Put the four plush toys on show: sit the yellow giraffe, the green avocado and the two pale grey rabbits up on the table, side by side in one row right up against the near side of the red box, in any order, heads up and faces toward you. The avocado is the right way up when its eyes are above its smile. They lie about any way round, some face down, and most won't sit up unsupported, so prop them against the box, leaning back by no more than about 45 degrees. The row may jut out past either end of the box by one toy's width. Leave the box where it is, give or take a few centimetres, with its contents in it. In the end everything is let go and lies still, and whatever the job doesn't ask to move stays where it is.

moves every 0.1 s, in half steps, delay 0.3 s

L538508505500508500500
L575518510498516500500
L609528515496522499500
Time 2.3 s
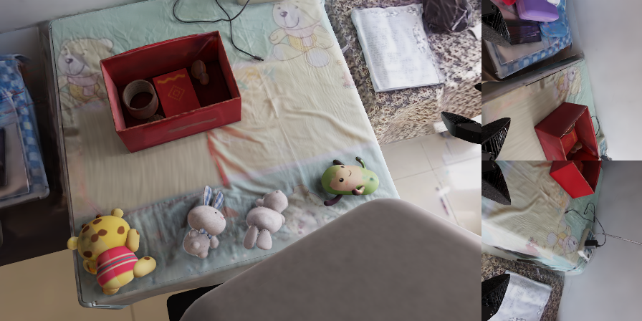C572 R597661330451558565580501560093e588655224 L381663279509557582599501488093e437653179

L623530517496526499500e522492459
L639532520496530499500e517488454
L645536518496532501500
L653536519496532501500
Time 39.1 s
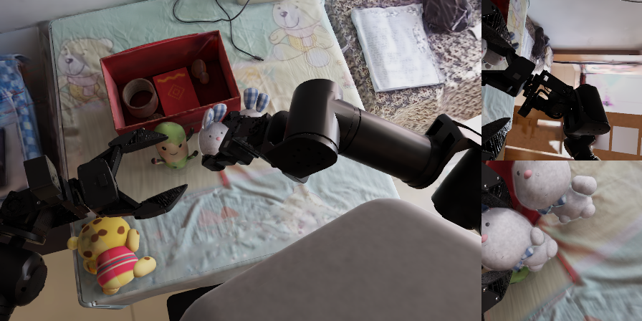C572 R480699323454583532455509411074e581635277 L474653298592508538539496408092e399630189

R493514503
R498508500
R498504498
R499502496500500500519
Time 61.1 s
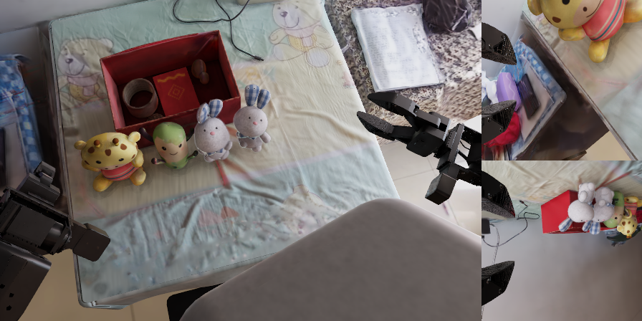C572 R559678334413501549505401510061e630621247 L393680294454577544444513418049e387609190

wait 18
R485502501479506502500
R469506500460512505500
R456506496448516508500
R448510496437520508500
R437510490427520510500
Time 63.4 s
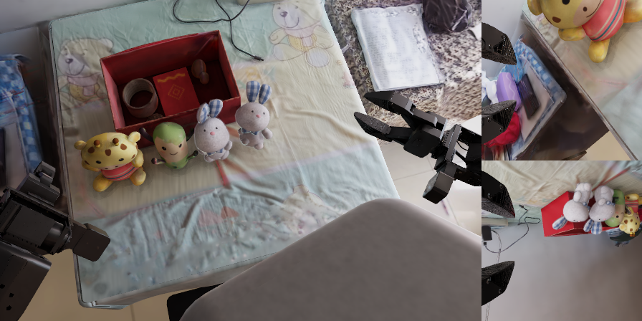C572 R558678335414503551506401516061e630621246 L393680294454577544444513418049e387609190

R431510487422520512500
R429508486426520512531
R431504489431518511531e498504502
R432500493433518512523e486524508
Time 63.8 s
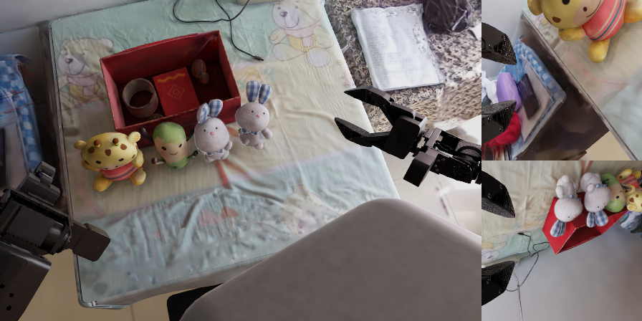C572 R549681336422524558517419556061e634616242 L393680294454577544444513418049e387609190

R431492501434522514509
R430490503434520514500
R429488507434520514500
R431488511437520512500
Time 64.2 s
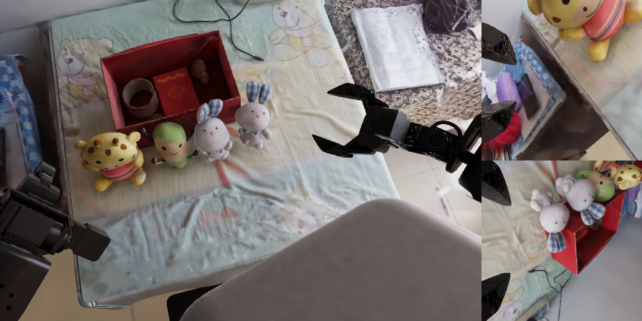C572 R536686334429549550534462586091e634616242 L393680294454577544444513418049e387609190

R430490513439520513500
R433504518451518509500e407556560
R435514520464514507500e407548549
R450514515480508506500
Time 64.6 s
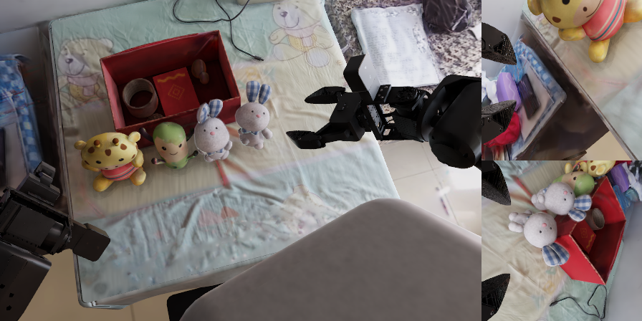C572 R522688332431566528551517585092e622627253 L393680294454577544444513418049e387609190

R470512517493504503500
R490510508
R496504501
hold
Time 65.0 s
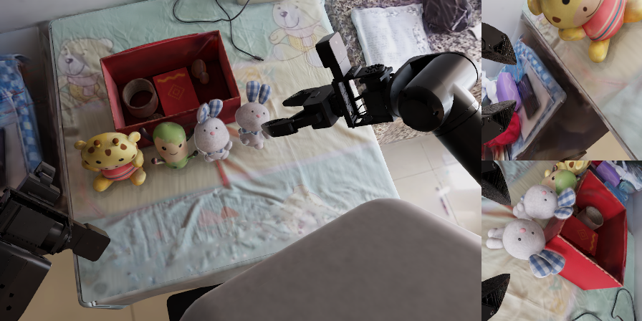C572 R511691335429568519556537574092e607635262 L393680294454577544444513418049e387609190

hold
R487514506500498502500
R472528509
R458538506496498501500
R454540507495498503500
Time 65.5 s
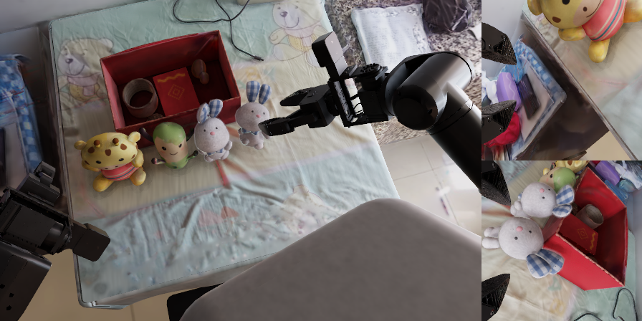C572 R509692336429568518556538574092e605636263 L393680294454577544444513418049e387609190

R462532509
R473526505498498502500
R485510503500498502460
R496502501500500502460
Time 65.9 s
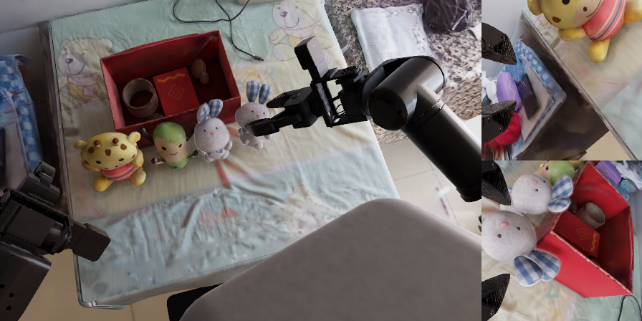C572 R502699337428567517554540574092e599638265 L393680294454577544444513418049e387609190

R500500500500500500460
R502502500500500500460
R502500500500500500460
R502502500500500500460
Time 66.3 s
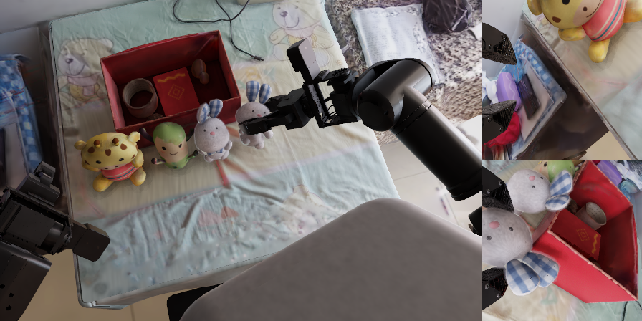C572 R499701338427567516553541574065e596639266 L393680294454577544444513418049e387609190

R500500500500500500460
hold
hold
hold
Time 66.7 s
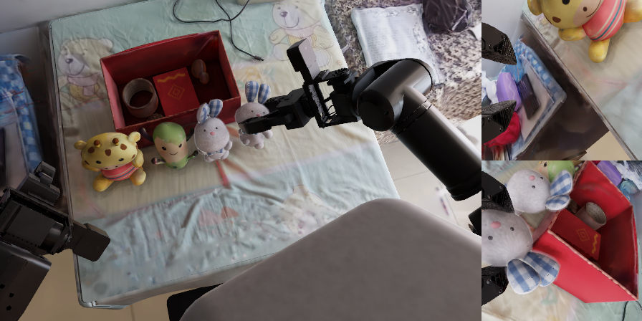C572 R499701338427567516553541574061e596639266 L393680294454577544444513418049e387609190

hold
R500500500502500498490
R500498498507500495490
R501498496511500494490
R501496494513500494490
R501496494513498494490
R501496494513498494490
R501498496511500494490
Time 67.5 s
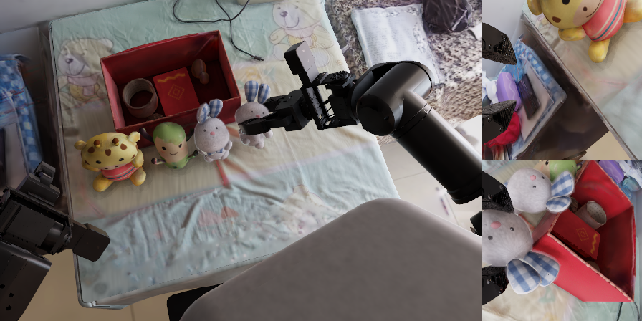C572 R499701338429568520555535576061e597639265 L393680294454577544444513418049e387609190

R499498494511500494490
R499498496511498494490
R499500496509498496490
R498502498507500495490
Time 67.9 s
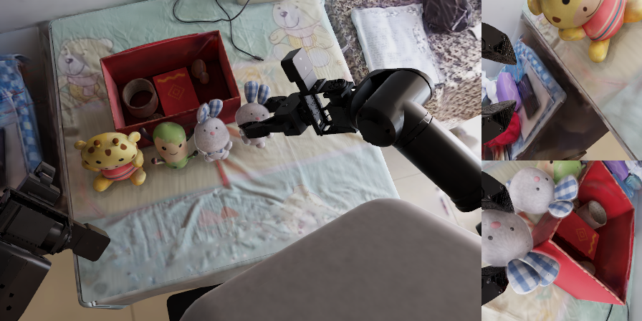C572 R499700337432569526556525579061e599640263 L393680294454577544444513418049e387609190

R498504500507500495490
R498504500507500497490
R496504499509500498490
R498506498509498496490
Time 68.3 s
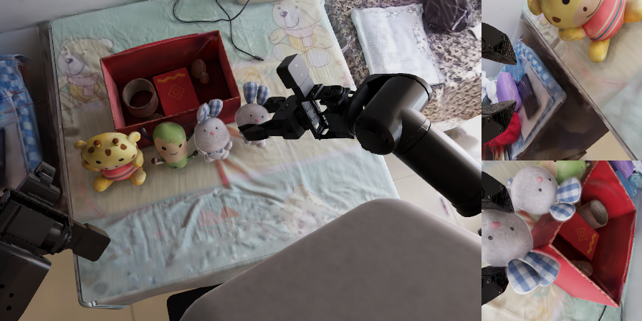C572 R499700337435570530556518581061e599640261 L393680294454577544444513418049e387609190

R498506498507498495490
R500506498
R502506498503500496490
R502506498
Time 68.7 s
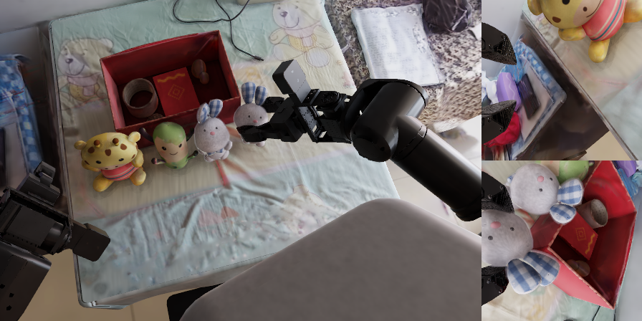C572 R498700337436569534556512582061e600641260 L393680294454577544444513418049e387609190

R502506498
R504506499500500500530
R504506499500500500530
R504504499500500498526
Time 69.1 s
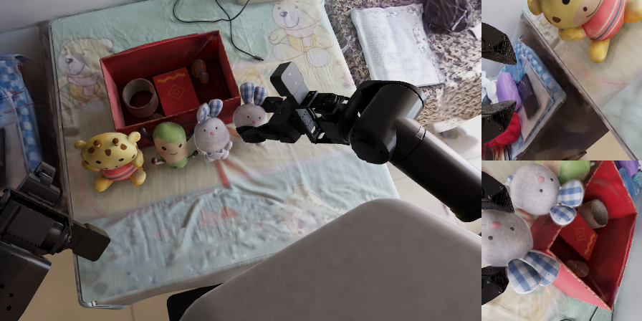C572 R498700337436569535556510582061e600641260 L393680294454577544444513418049e387609190

R498496502502500500511
R495492503
R498496502
hold
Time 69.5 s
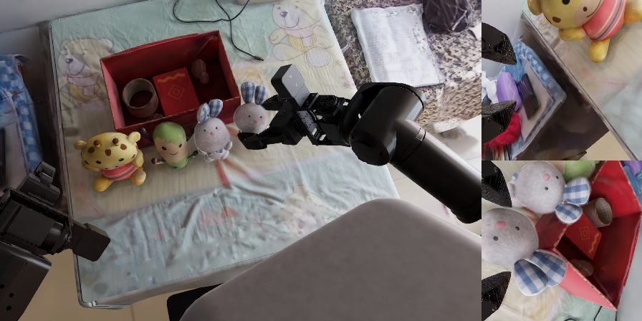C572 R499702337437570535556510582089e600641260 L393680294454577544444513418049e387609190

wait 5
R514484492
R527468485
R550450481500502500500
R564442476
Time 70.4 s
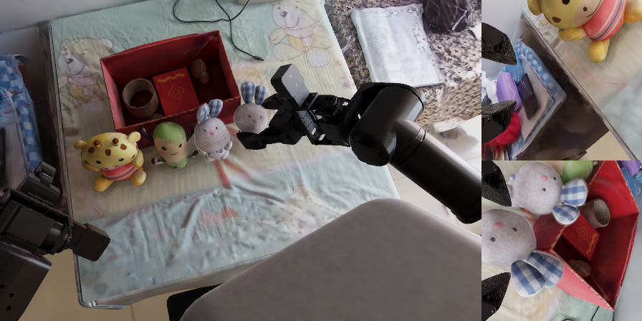C572 R499701337437569535556510582090e601640259 L393680294454577544444513418049e387609190

R586446486500510500500
R603454493500518500500
R618466502500524498500e557482434
R623474507500526498500e548484428
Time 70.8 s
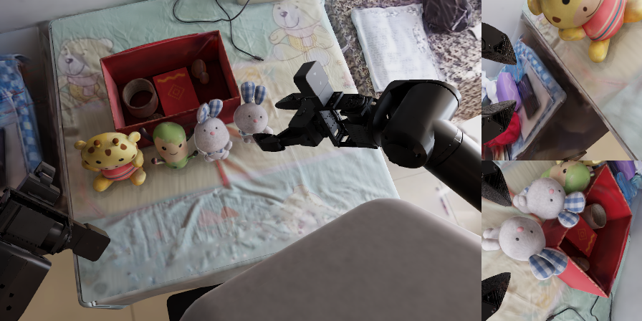C572 R507693333437569535556510582090e609637257 L393680294454577544444513418049e387609190

R629478508500530500500
R638478512500532500500
R626480510500528500500
R610482509500524498500
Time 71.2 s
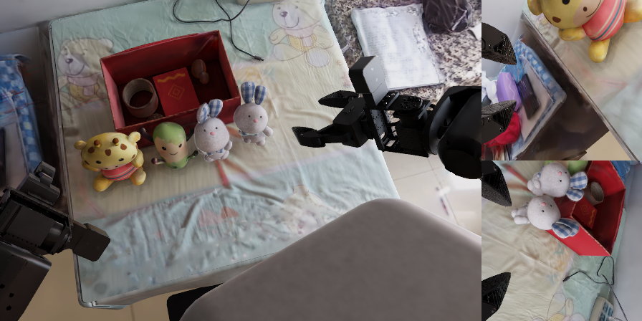C572 R532684333444569545570510571090e622632243 L393680294454577544444513418049e387609190

R577488504500516498500e506498458
R554492504500512500500e500506469
R524494501500506502500
R508498500
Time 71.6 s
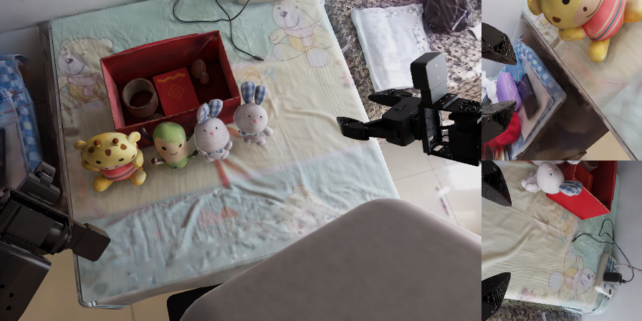C572 R556680335454569555582510557090e629627232 L393680294454577544444513418049e387609190

hold
hold
hold
hold
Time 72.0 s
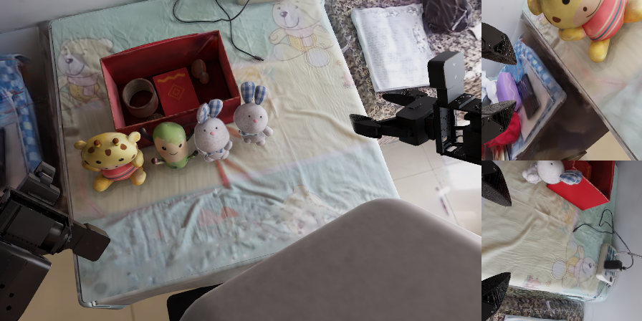C572 R561679335456569557584509554090e629628228 L393680294454577544444513418049e387609190

hold
hold
hold
hold
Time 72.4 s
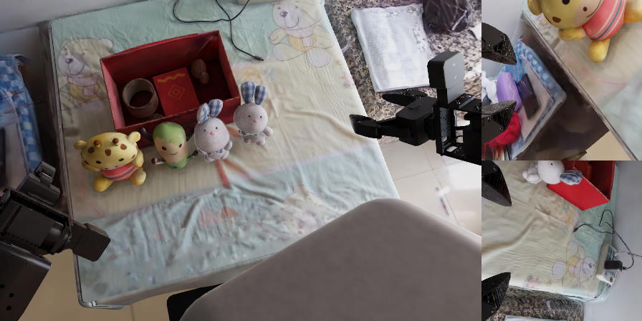C572 R561679335456569557584510554090e629628228 L393680294454577544444513418049e387609190

hold
hold
hold
hold
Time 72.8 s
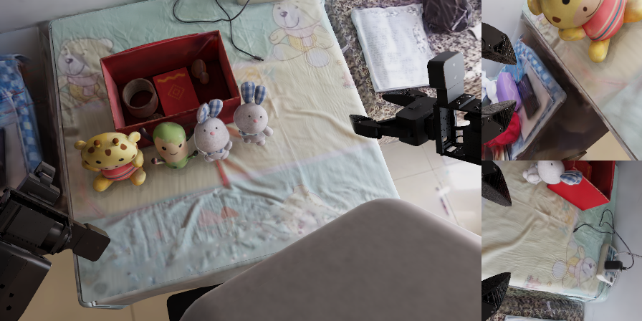C572 R561680335455569556584510554090e629628228 L393680294454577544444513418049e387609190

hold
hold
hold
hold
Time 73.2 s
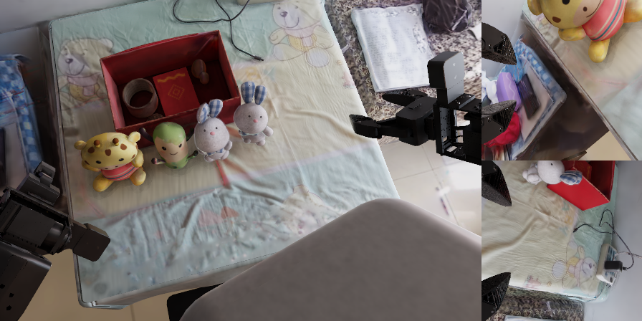C572 R561679335455569557584510554090e629628228 L393680294454577544444513418049e387609190

hold
hold
hold
hold
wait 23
done
